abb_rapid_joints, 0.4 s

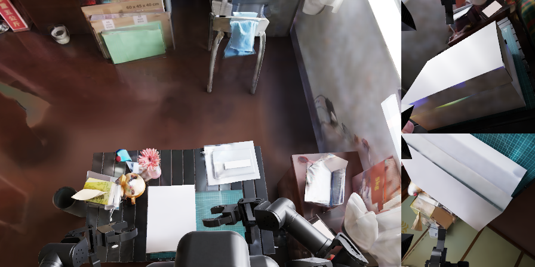R joints -9 -43 40 -108 113 -42 -19, 278 -7 199, 6 88 -47, -56 42 71, 89. L joints 38 62 7 -105 -113 -29 43, 256 282 197, 31 -80 -51, 41 60 -69, 89. Camera 52 18 1485, 43 -2 -90, -6 -100 0
T_ROB_R: MoveAbsJ [-9.0,-43.4,40.1,-107.8,113.5,-41.9,-18.9], vmax, fine, tool0;
T_ROB_R: g_MoveTo 89.1;
T_ROB_L: MoveAbsJ [38.3,61.9,7.4,-104.7,-113.5,-28.8,42.6], vmax, fine, tool0;
T_ROB_L: g_MoveTo 89.1;

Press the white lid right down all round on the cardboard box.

T_ROB_R: MoveAbsJ [-11.4,-44.1,39.0,-106.1,112.4,-43.3,-21.4], vmax, fine, tool0;
T_ROB_R: g_MoveTo 94.3;
T_ROB_L: MoveAbsJ [35.9,63.1,7.4,-102.8,-112.7,-29.8,44.0], vmax, fine, tool0;
T_ROB_L: g_MoveTo 94.4;
